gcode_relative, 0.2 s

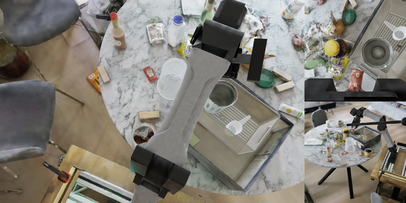R 488 -28 222, 40 -26 -88, -91 -20 -36, 22. Camera 143 -5 749, 32 14 -94, 39 -92 0

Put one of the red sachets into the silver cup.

G91 G1 X-5.8 Y-22.5 Z-8.7 A3.8 B2.2 C-2.5 S18.2
